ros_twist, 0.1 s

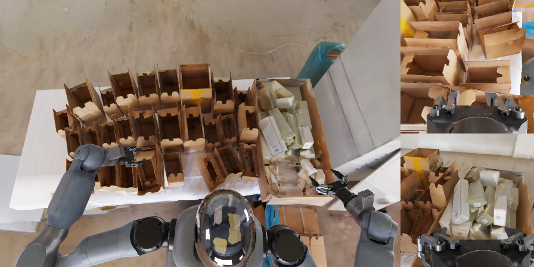R 294 -453 402, 75 31 -59, 38 -93 -1, 103. L 332 347 345, 31 -44 -85, -93 -31 -18, 48. Camera 4 54 1440, 39 3 -92, 7 -100 0

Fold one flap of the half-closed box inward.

right_twist: {linear: {x: 0.010, y: 0.002, z: 0.013}, angular: {x: 0.02, y: -0.05, z: 0.00}}
right_gripper: {position: 0.103}
left_twist: {linear: {x: 0.054, y: -0.132, z: -0.047}, angular: {x: 0.52, y: 0.07, z: -1.05}}
left_gripper: {position: 0.023}
